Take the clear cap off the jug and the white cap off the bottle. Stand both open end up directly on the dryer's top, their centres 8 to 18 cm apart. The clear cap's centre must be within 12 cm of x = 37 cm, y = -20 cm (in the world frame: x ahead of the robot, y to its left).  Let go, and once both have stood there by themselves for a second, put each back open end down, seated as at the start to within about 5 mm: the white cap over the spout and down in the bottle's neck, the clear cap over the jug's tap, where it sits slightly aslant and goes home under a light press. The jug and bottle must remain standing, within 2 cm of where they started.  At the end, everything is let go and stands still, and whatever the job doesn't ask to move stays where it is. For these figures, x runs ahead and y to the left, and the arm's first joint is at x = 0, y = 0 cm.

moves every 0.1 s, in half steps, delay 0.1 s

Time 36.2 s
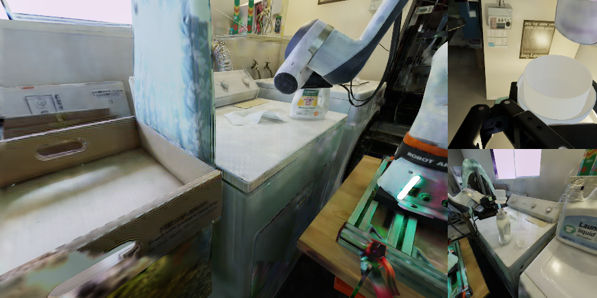C527 R590490452554470579421516560073e616421356

R484550546458534468490
R486554542458534468490
R488552538456534468490
R490552536454532470490
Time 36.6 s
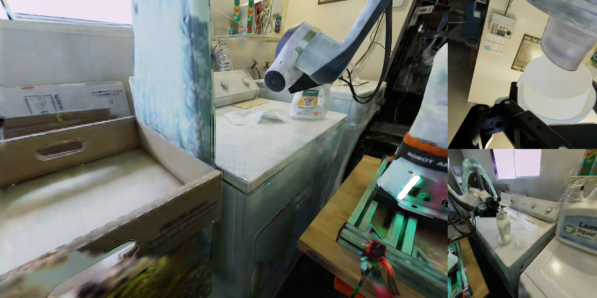C527 R589495458559476577433540563073e611422360

R492550536454532470490
R492548536454532470490
R492546536452530470490
R492548534452528470490
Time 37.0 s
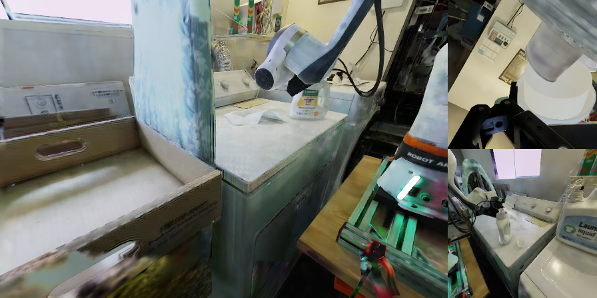C527 R587501462566485574451565558073e606424364

R494548534450526472490
R494546534450526472490
R496544534450524472490
R496544532450524472490
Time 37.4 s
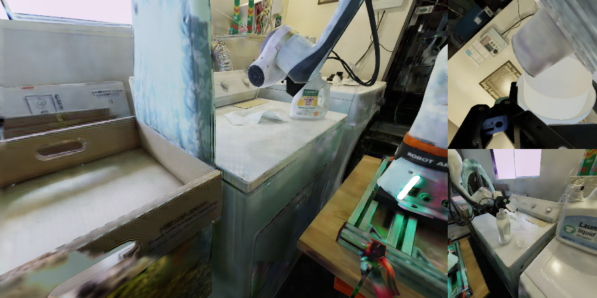C527 R587505466570491571464581546073e603425367

R496544532448522473490
R496546532448522473490
R496544534448520473490
R496544534446518475490
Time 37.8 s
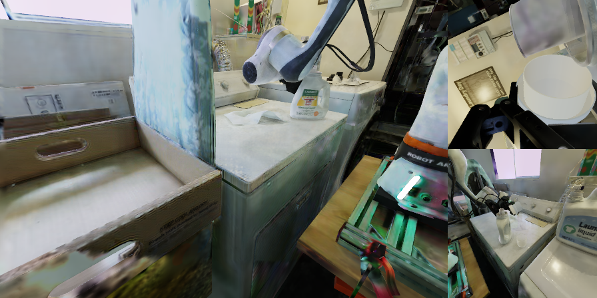C527 R587510470575498566479594527073e601427371

R496544534446516475490
R496542532446516475490
R498542532446514475490
R498544532446514477490
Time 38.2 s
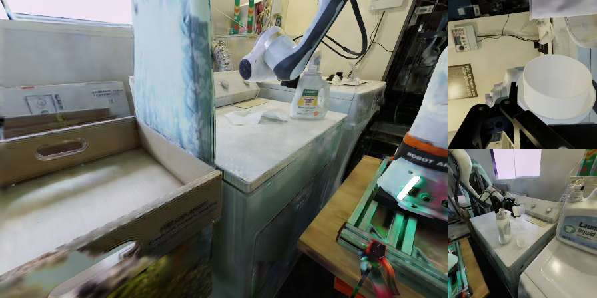C527 R586514474578505563493600502073e598429374

R498544534446512477490
R498542534446510477490
R498542536446508477490
R500542534444508477490
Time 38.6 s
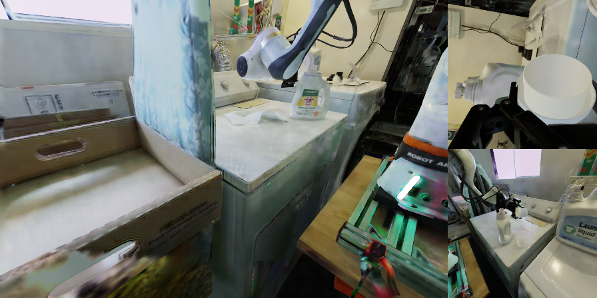C527 R586518478580511559505597476073e597431377

R500542536444508477490
R500544536444506479490
R500544538446504479490
R500544538446502479490
